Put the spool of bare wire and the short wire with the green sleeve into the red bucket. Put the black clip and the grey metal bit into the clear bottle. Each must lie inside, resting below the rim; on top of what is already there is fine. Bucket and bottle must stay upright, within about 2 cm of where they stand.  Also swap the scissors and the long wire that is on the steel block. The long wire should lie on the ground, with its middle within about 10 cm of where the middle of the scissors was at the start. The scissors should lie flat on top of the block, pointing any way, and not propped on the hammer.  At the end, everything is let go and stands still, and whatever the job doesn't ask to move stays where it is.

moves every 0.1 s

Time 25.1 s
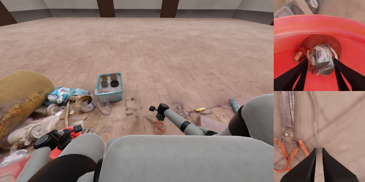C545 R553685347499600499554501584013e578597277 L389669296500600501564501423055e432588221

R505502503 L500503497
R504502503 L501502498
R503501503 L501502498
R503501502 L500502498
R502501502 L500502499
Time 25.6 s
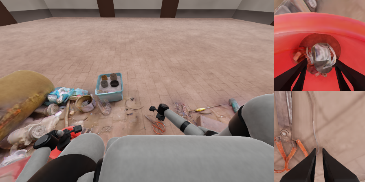C545 R554685347501600500554500584013e578597277 L389669296500600500564500423056e432588221

R502501501
hold
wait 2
R499490501 L499487500
R499479500 L499474499
R488471498502505502510 L501454503
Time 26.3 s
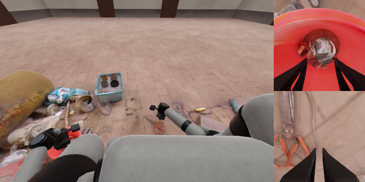C545 R554680348501600501555498583015e579597276 L388661296500600500563500423056e432588220

R477473494503509503510 L509447503500502499500e508500489
R460487485503513505522 L522459515501509500500e506502494
R448501478503516507517 L534477527502514501500
R455510481502513507515 L548494538502521501496
R469513487501509505507 L549499544503523503500
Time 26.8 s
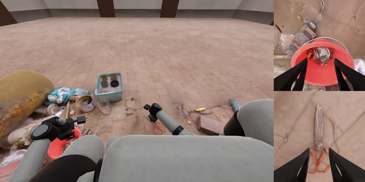C545 R536676342494600508571499570042e570603270 L403648306499600501546501411055e431587220

R490508496501505502500 L551504549505526503495
R497505497 L549505549505527504500
R498503497 L547508549505528505495
R499502498 L548510550505530506500
R499502498 L545511550505530506494
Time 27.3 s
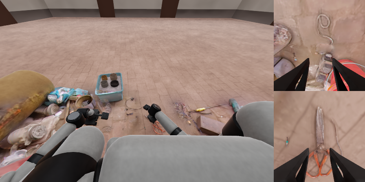C545 R535677342494599509573499568044e567604268 L427654326497600507503507400048e422583234

R499502498 L542511550505530506500
R498501499 L539510552506529507495
L542508555506529507500
L546509556506528506495
L549511555505529505500
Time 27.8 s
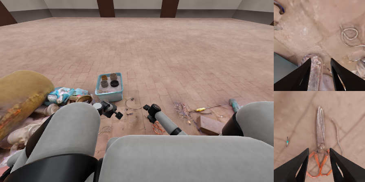C545 R535678342494599508573499568044e567604268 L450664349488598514446506416040e426584261

L551512554504529505494
L552512553504528505500
Re495503497 L553514551504527505495
Re494503496 L552518548503526505500
R499502499 L537521532502517503500
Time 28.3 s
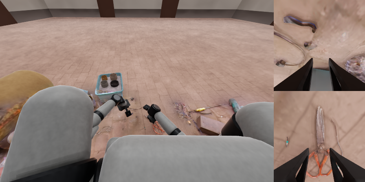C545 R535678342494599508574499568044e566605268 L471675370485596522414498450033e445587285

L526520520502509500500
L514512509501504498500e515497514
L504506501
L503499502
L503498503
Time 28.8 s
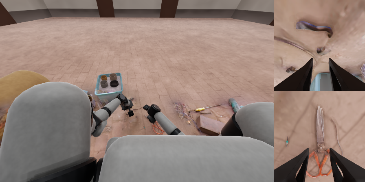C545 R534678342494599508573499568044e565605267 L476679373485596523411498455033e453586291

L503499502
L503500501
L503500501
L502500501
hold
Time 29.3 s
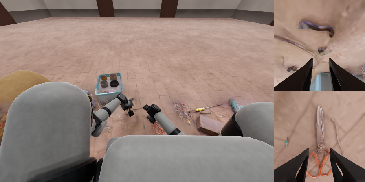C545 R535678342494599508574499568044e565605267 L477679373487596524411499455033e453586291

hold
R501505502499501500500 L501502499500505500500
R502509504 L501503498500509500500
R502512503 L498507498500511501500
R501512501 L495511497500509502500
R500512500 L496514497500505502500
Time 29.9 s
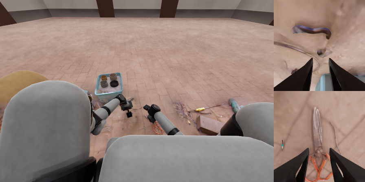C545 R535681343493599508574500567044e563605268 L476681373490596526406500467033e453584293

R500513498 L500513499
R500511498 L501510501
R500509498 L502506502
R500507499 L499503503
R500507498 L498504503
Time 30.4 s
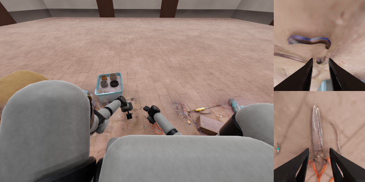C545 R535685343494599508574499567044e561605268 L476685372491596526405500468033e456584294

R500505498500501499460e494502498 L498503502500500500467
R500503498499501499460 L498501502500500501467
R500503498499500500471 L497502500500500501481
R500503499499500500483 L497501500500500501483
R500503498499500500483 L497501500500500501483
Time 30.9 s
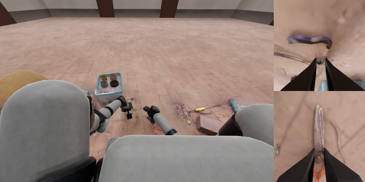C545 R535685343494599508575499567018e560606267 L477686372492596526405500468018e457584295

R501503498499500500483 L498502500500500501483
R501497498 L499495500
R501490499 L498489500
R501480500 L501480501
R500470504 L496477498
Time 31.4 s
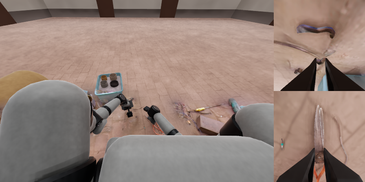C545 R535681341493600505575502566018e562605268 L478679374492596527405501468018e453584293

R500469507 L496477497
R502473507 L497481496
R503485505 L498492495
R502492504 L499500496
R502496503 L500503495
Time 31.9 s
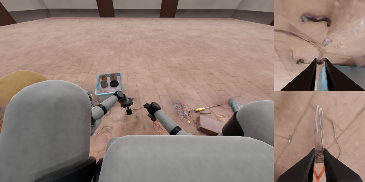C545 R535674342493600506575501566018e567604270 L477672374492596528405501468018e448582291

R501497503 L500503496
R500496504 L500504495
R499496504 L500503496
R499497503 L501503496
L500502498
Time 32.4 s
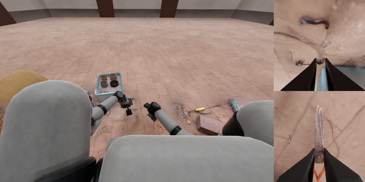C545 R535673343494600507575500566018e568603269 L477672373491596527405500468018e447582291

hold
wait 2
R513497499501498500490 L496494500499497499490
R526494498501497500490 L491486499499493498490
R547491495500494499490 L481474500499488497490
R560489494499492499490 L472467501498485496490
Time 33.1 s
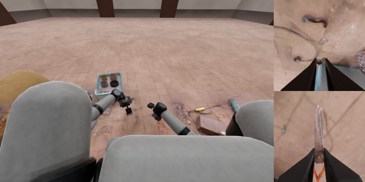C545 R543670341492599508571500570018e576602267 L475667372493597523408503461018e443582289

R571486495500492498490 L465463501497482496490
R571486494500492498490 L462462500497479496490
R567488491499491499490 L463468498497478495490
R565491486498491500490 L462475497497478495490
R567491486498492500490 L461483495496478496490
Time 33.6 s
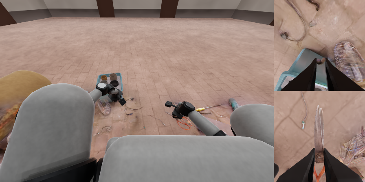C545 R580660340493599508560498580018e601592257 L457648372496599515430508429018e431576282

R566492487498492500490 L462487496495477496490
R565496487498492500490 L464492497495477497490
R564499486498492500490 L465495498496477497490
R566503486498494500490 L465499497496478497490e493493498
R569507485497496500490 L463500497495477497490e493492500
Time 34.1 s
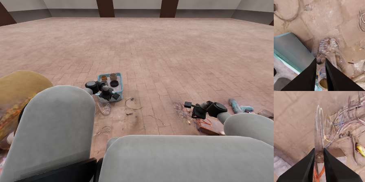C545 R613656337492599508549497587018e611583247 L441645370499600506463505407018e427574279

R567508486498496500490e513484497 L463503497495478498490
R567506488498496500490e513483503 L467503500496479499490
R570504490499496500490 L476515501498484499490
R571501493500497500490 L482526501498489499490
R560504498502498500490 L494537502500495499490e515507513
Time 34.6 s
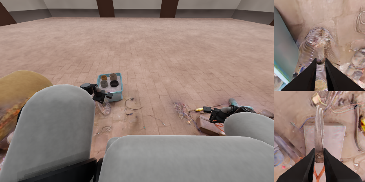C545 R646659331491600503541501591018e616577251 L427653368500600498490498401018e428575281

R548510501502498500490 L499541504e518508516
R524523502 L501531505
R509533502 L502521506
R498526505 L501511507
R498515505 L500506508
